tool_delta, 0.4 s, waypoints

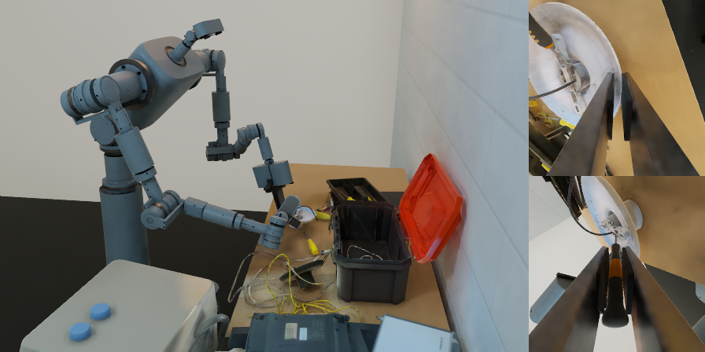R 81 795 1781, 13 35 93, -54 81 -23, 12. L 66 821 1897, 27 94 -20, -74 33 59, 7. Camera 878, 0 34 94, 100 0 0

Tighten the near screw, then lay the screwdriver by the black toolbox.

R499502500503499508488 L501502502499500501493
